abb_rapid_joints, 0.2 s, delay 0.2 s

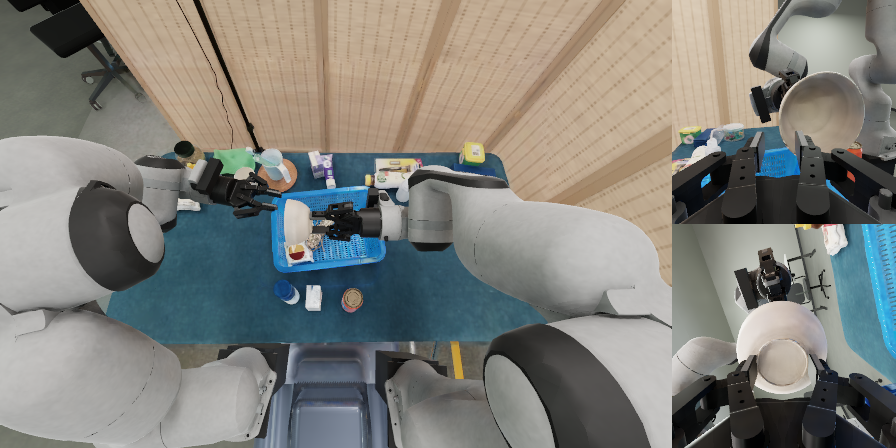R joints 15 5 -7 -147 94 92 -93, 380 58 275, -7 100 0, -25 -2 -97, 48. L joints 9 21 15 -125 -65 69 106, 440 181 267, -14 -99 -1, -99 14 1, 30. Camera 134 -1 871, 38 2 -92, 6 -100 1
T_ROB_R: MoveAbsJ [15.0,4.9,-6.6,-147.4,94.0,91.5,-92.5], vmax, fine, tool0;
T_ROB_R: g_MoveTo 48.0;
T_ROB_L: MoveAbsJ [9.3,20.6,15.2,-125.3,-65.4,69.2,105.6], vmax, fine, tool0;
T_ROB_L: g_MoveTo 29.8;

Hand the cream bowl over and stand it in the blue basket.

T_ROB_R: MoveAbsJ [15.0,4.9,-6.6,-147.4,94.0,91.5,-92.4], vmax, fine, tool0;
T_ROB_R: g_MoveTo 7.9;
T_ROB_L: MoveAbsJ [6.6,16.1,12.5,-130.5,-69.0,73.5,104.5], vmax, fine, tool0;
